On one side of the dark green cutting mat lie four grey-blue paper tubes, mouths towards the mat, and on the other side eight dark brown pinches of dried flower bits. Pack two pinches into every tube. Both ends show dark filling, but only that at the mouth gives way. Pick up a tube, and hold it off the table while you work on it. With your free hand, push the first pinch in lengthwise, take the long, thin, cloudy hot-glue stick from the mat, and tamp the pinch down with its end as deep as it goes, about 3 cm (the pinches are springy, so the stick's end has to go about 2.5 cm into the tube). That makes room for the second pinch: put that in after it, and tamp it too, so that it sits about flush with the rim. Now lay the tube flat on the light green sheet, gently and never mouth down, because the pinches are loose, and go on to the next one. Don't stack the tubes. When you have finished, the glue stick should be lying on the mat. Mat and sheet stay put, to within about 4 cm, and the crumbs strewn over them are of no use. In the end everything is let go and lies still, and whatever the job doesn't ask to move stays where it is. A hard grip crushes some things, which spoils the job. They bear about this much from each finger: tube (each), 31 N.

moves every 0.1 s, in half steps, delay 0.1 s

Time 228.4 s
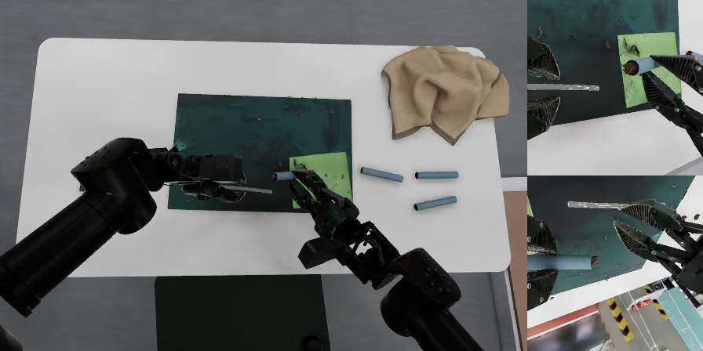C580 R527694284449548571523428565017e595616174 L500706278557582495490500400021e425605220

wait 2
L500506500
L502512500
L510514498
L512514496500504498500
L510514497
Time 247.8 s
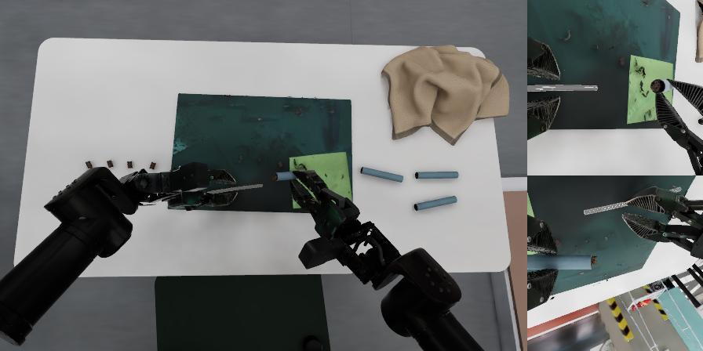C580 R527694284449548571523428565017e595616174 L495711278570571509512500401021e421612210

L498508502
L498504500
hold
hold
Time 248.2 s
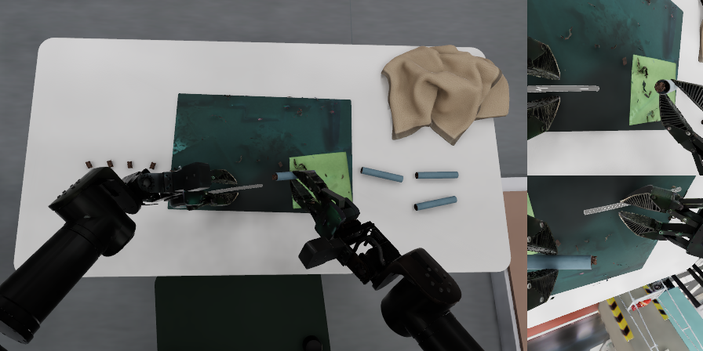C580 R527694284449548571523428565017e595616174 L495712279570571509512500401021e423612211

L498500498500500500478
L498500498500500500478
L498502500500500500486
L496502501500500500494
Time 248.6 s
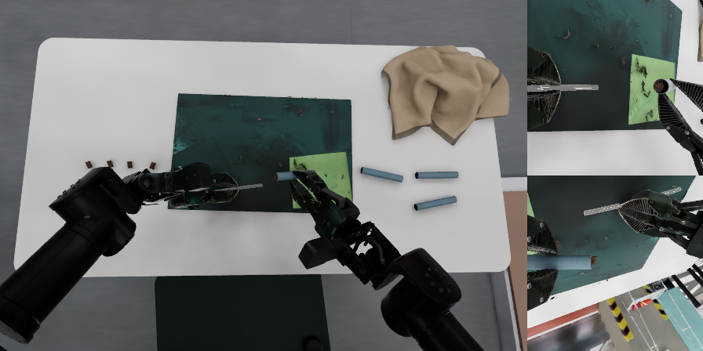C580 R527694284449548571523428565017e595616174 L495712279570571509512500401006e423612211

L498502500500500500494
L498500500500498500494
L498496500
L498490500
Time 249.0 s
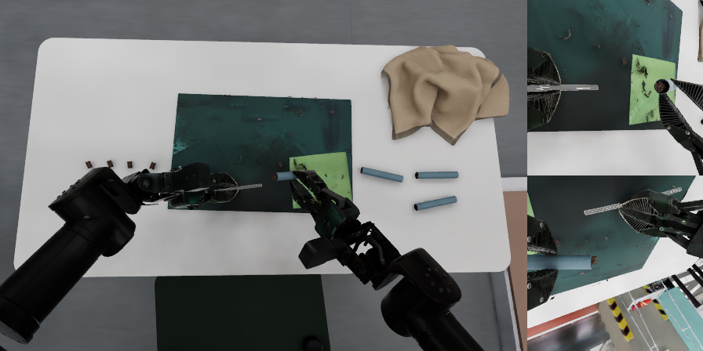C580 R527694284449548571523428565017e595616174 L495712278570571509512500401006e422612211

L500470500498500502494
L502450502
L509422505500500512494
L507410505500500524494
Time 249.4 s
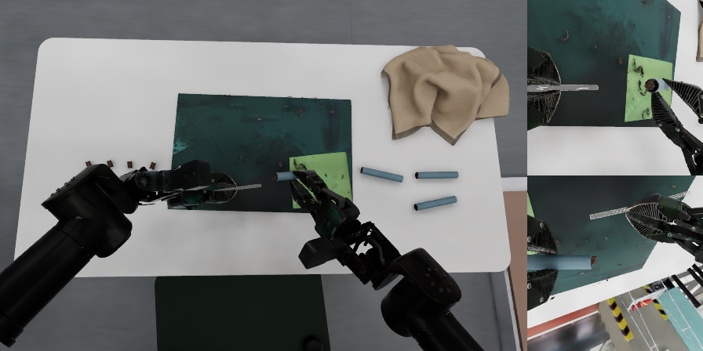C580 R527694284449548571523428565017e595616174 L493705278564576508515498401006e415609211

L521390505501502530494
L521392503498502537494
L525404506499504533494
L529418508500504526494
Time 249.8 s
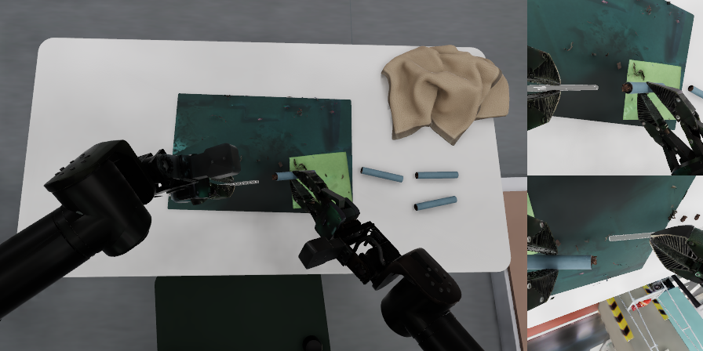C580 R527694284449548571523428565017e595616174 L495686278543590506515499401006e413601218

L523452505501502518494
L523474507501502508494
L508494501
L504498501
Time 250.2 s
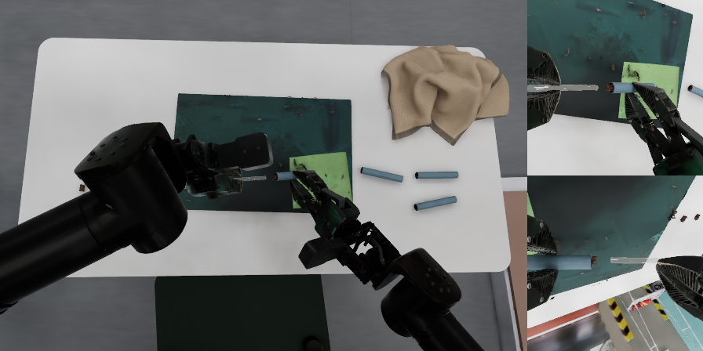C580 R527694284449548571523428565017e595616174 L498679279535594505515500401006e418597224

hold
hold
L504498499
L504498499
L504498499
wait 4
L508504499
L516508500
L523512503
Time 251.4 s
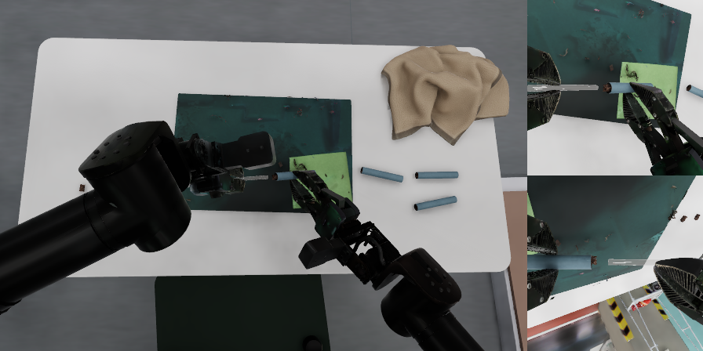C580 R527694284449548571523428565017e595616174 L500680279535594505514500401006e420597225

L525514502
L525514504
L523514505
L517512503
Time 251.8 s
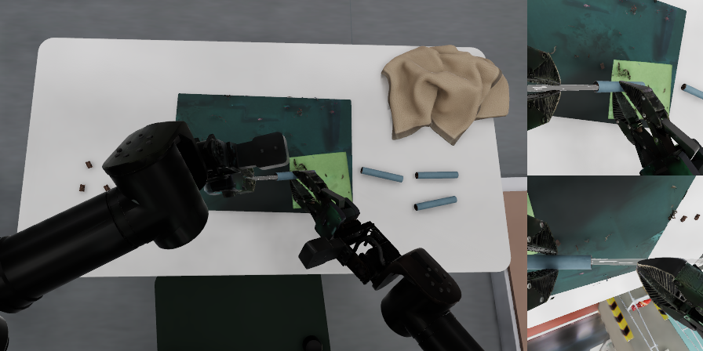C580 R527694284449548571523428565017e595616174 L505682280535594505514500401006e425598226

L510510502
L504506501
hold
R496498501
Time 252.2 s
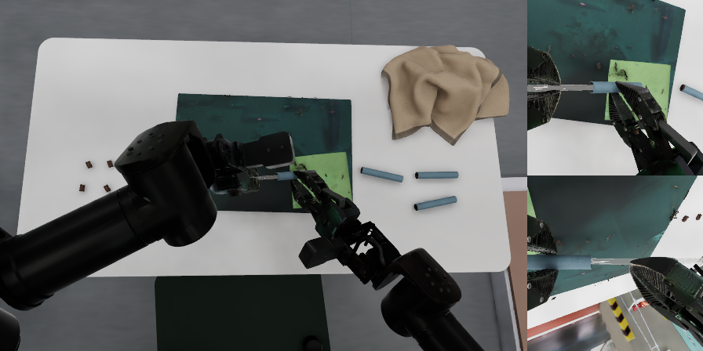C580 R527694284450548571523428565017e595616174 L506683280535594505515499401006e426598226

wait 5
L490494498
L477488495
L467484495
R506504501 L463484498
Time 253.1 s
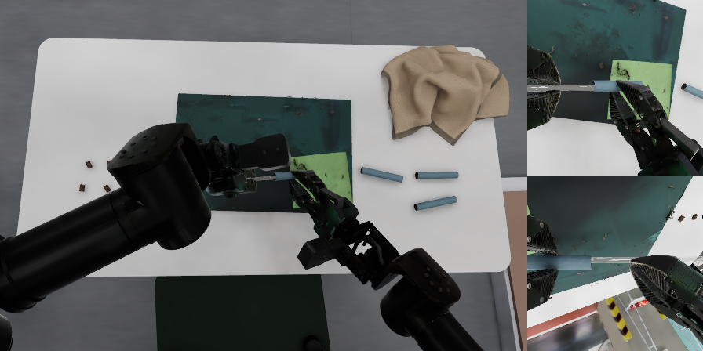C580 R526693284448548571523428565017e595616174 L504682279535594505514500401006e424598225

R515508504491500493500 L467494499501498496494
R519510507484500490500 L476504500501498494494
R528506522471498482500 L477540497501498480494
R537512529458494474500 L478568499503500465494
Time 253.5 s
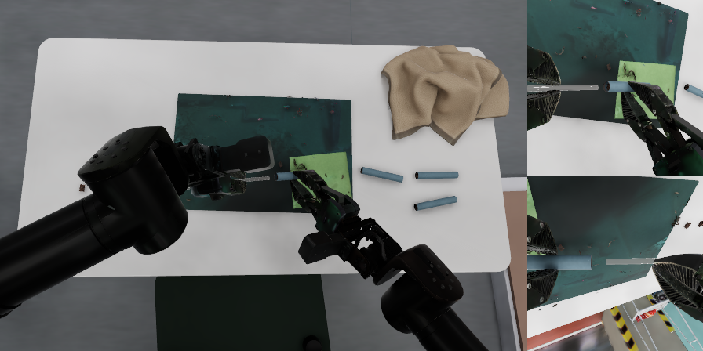C580 R528696284451558565519434573017e596616176 L501682279541591506513501401006e418599222

R541502542455492472500 L459602494500496462494
R541506542453492471500 L465608495502494459494
R541506544453494471500 L469598493499494470494
R540506547453494471500 L473584494499496482494
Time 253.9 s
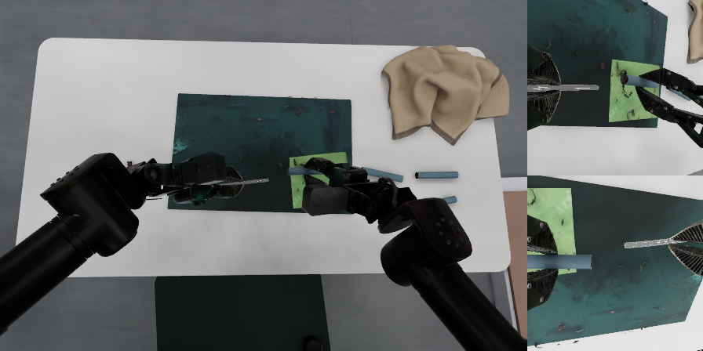C580 R537701288463587534502464593017e594615193 L497699279565575509513501401006e413608211

R535508545455494472500 L492554499500498490494
R533508543460494474500 L488544500
R523516533475496484500 L492526503
R512522524489498492500 L494518503
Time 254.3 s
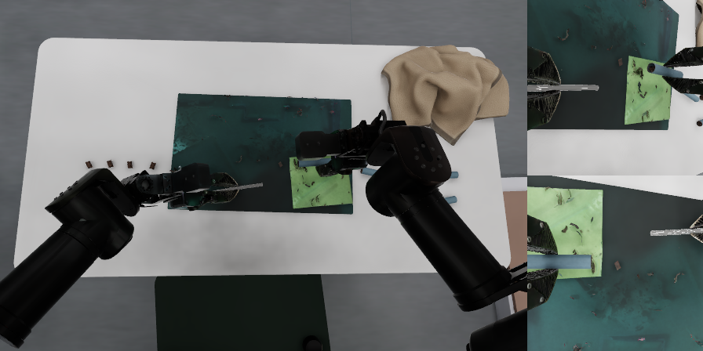C580 R543704294480598503493496600017e584611215 L496710278570571510514500401006e420612209

R511532504493500495500 L494510503
R504532501 L494504501
R504524499 L494500501
R504516497 L494500501
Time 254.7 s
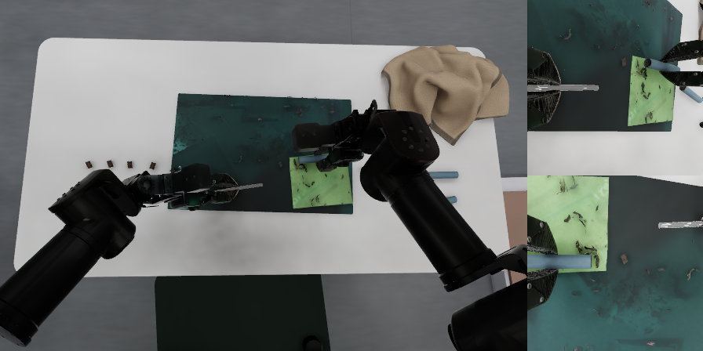C580 R544709296482598499493500600017e578610221 L496712278570571510514500401006e422613210

R502508500 L494502501
R502504500 L492502501
L494502503
L494500503
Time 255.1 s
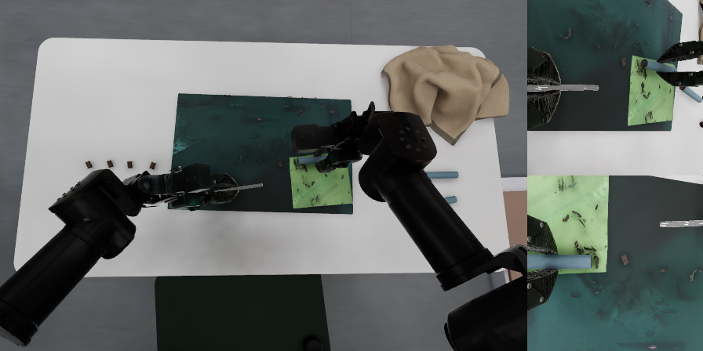C580 R544711296482598499493500600017e577610221 L495712278570571510514500401006e422613210

R504502499
R504502499
hold
R502502500500500500514 L500500500500500500516
L500498500500500500516
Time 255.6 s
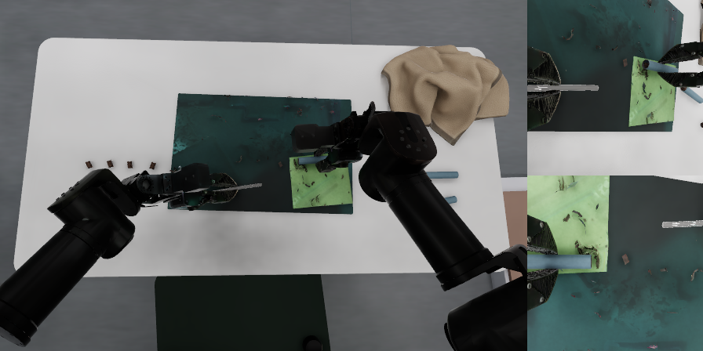C580 R545711296483598499493500600018e577610221 L495712278570571510514500401007e422613210

L500498500500500500513
R500500500500500500495 L500498500500500500506
R500492500500500500492 L502494500
R500484500500500500494 L502488500
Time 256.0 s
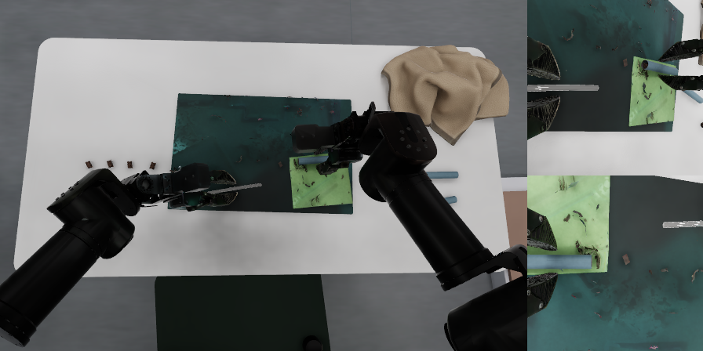C580 R545711296483598499493500600026e578610221 L495711278570571510514500401021e420612209

R506468497500502500500 L488472504502492498500
R514456496 L477462506502484498500
R549462490500510500500 L444468503503464495500
R582474483500518500500 L424470504505446491500
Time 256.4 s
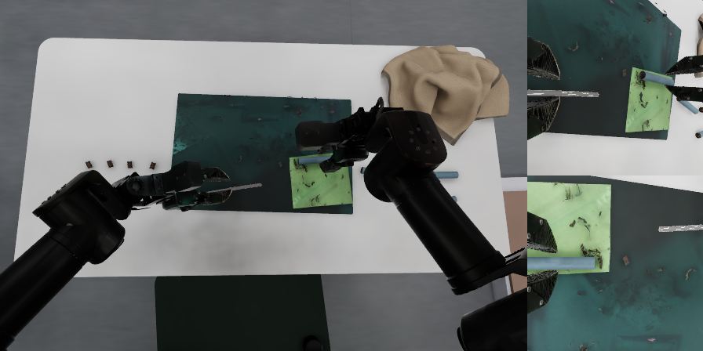C580 R547704295482598499495500600022e583609219 L490706281569570519525502403021e412611205

R617490474500522498500 L394484496505434491500
R631496468500524500500 L389482499507426491500
R633506467500526500500 L388498493505426491500
R629512470500526498500 L392508494504430489500
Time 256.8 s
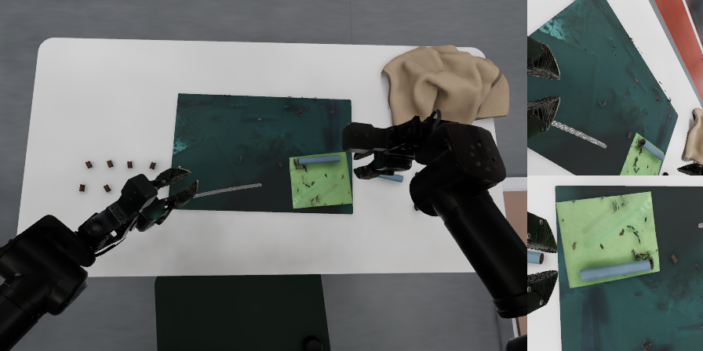C580 R569702290482598502510500599022e595607211 L468701284553564555569504428021e398612186

R593512476500518498500 L396524496504432489500
R566510484500512498500 L394534496505434491500e532532430
R527506492 L430530493503454493500e533528450
R512502496 L458522492501470494500
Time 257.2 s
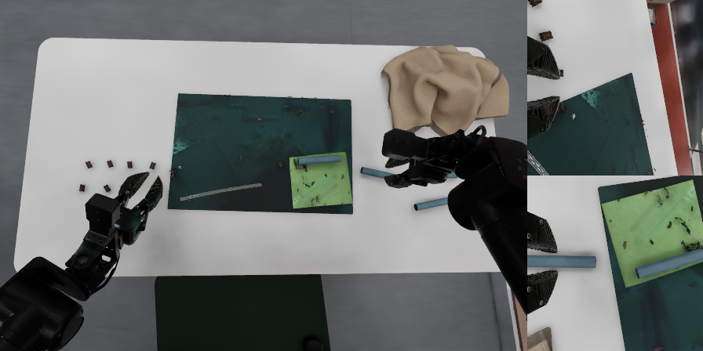C580 R586704287483599504522500598022e601605205 L446705285525558577595502468021e399615173

L482508499499486496500
L497504496
hold
hold
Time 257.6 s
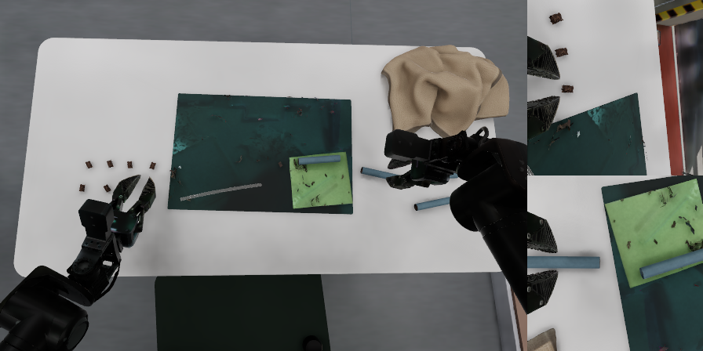C580 R587704286483599504522500597022e601606205 L442706285519558580597500477021e402617171

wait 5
R494512503500500500508 L504508512
R488526504500500500508 L506514523
R482536501498500500506 L511520533502504500500
R482540501 L512524537
R488532502 L506524523
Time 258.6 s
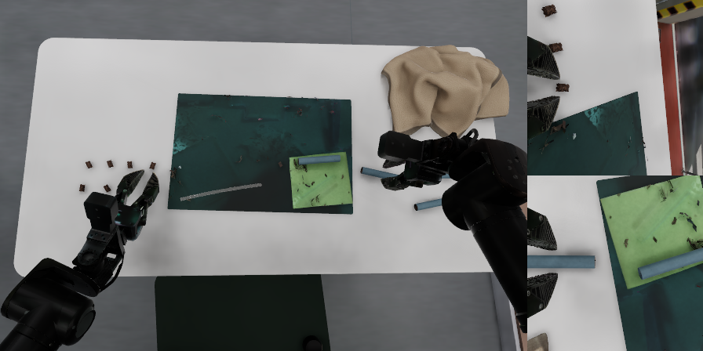C580 R584710287483599504522500597029e598607207 L444711290520557579597499476021e405619174

R492522501 L504516514
R498510500 L501510504
R498504500 L502502502
hold
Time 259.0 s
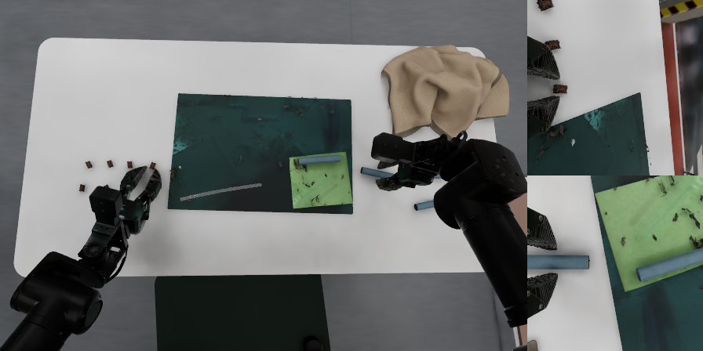C580 R584713287483598504523500597029e596608208 L444713292520557579597499476021e408621177

hold
hold
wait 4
R500500500500500500482 L502500500500500500484
R500498500500500500482 L502500500500500500484
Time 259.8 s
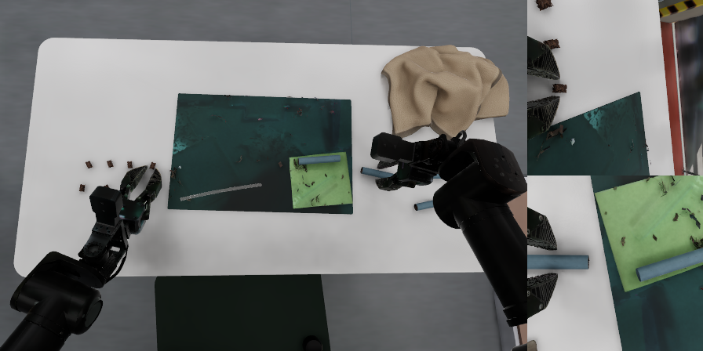C580 R583713287483599504522500597027e596608208 L444713292520557580597500476019e408621177

R500498500500500500486 L502500500500500500489
R500500500500500500493
R502494500500500500493 L502494500
R502488500500500500493 L500488500
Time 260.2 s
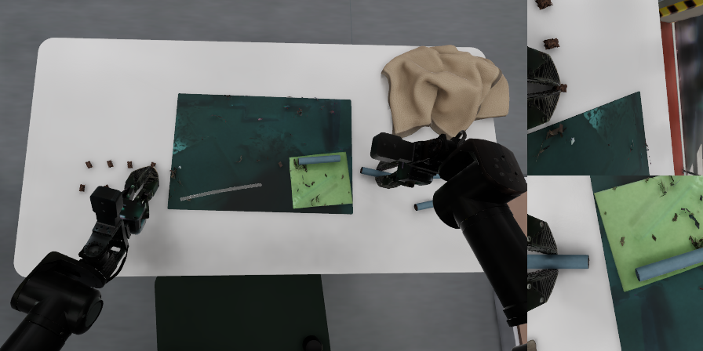C580 R583712287483599504522500598018e596608208 L445712292520557580597500476005e407620176

R496472499 L506474497498506502500
R491460497 L512466496497510505506
R469448499502500502490 L547454493493526507500
R451442495505500503490 L579450486490544512500
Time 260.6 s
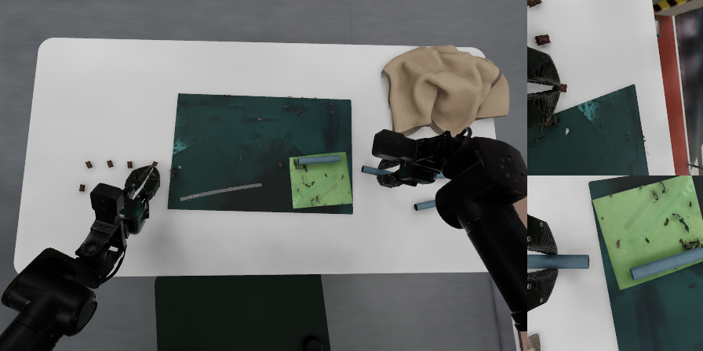C580 R582706287484599504523500597018e598607206 L448708291524560576595501469005e404618177

R420452494522494509504 L605440488488558516500
R406464492534492513500 L617440486487564518500
R392482480545492519500 L626436489487568518500
R384492481556490524500 L622440489487568518500
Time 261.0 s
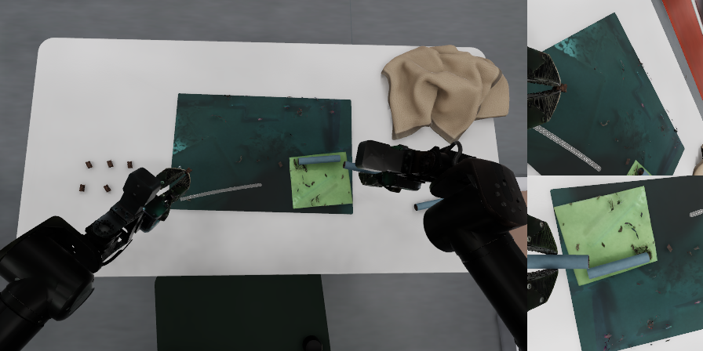C580 R565697289476594524520481596018e602609195 L470699285544572553573505432005e399612188

R376500469557488526500 L626438491487566518500e543474609
R373502467557490526500 L626438489487566518500e562468616
R382502472552490524500 L614448493490558514500
R394506472548490523500 L593464500494546513500
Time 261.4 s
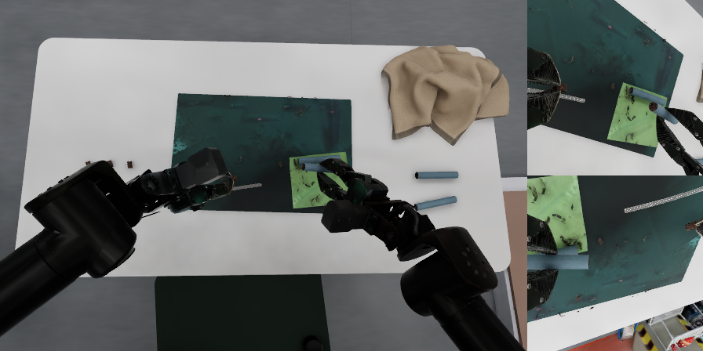C580 R536693287456564563520439577018e599614176 L499686280553583516527501404005e410606211

R428508481533494515500 L563488502496526511500
R455512483518496509500 L550498507499512504500
R479502497509498505500 L523510505
R495504497 L514508502
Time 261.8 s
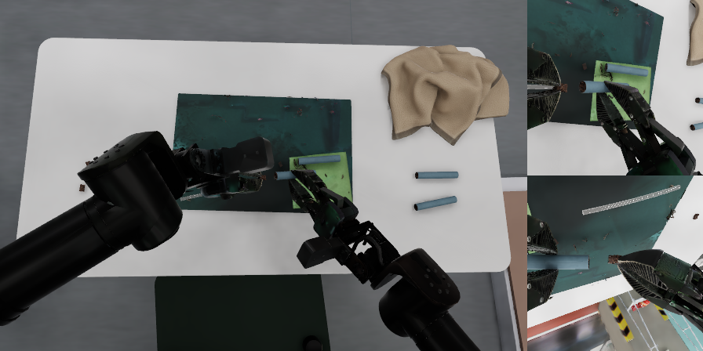C580 R525694284449548571523428565018e594617173 L510685280551586508515500401005e419602221

R500500502 L504504501
hold
hold
hold
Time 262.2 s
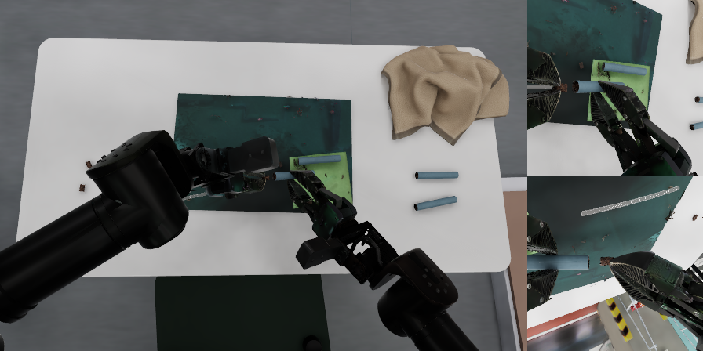C580 R525694284449548571523428565018e594617173 L510686280551586507515500401005e421602221

hold
L508504501
L516510502
L524512500
L522514501
L520512501
